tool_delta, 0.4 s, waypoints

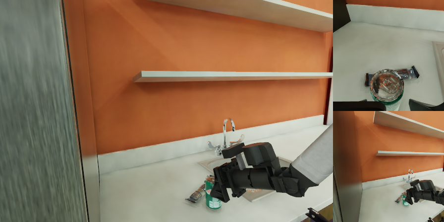R 172 359 522, -57 39 73, 79 0 61, 73. Camera 431, -1 13 99, 100 4 0

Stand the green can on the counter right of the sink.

R498499532500501501500
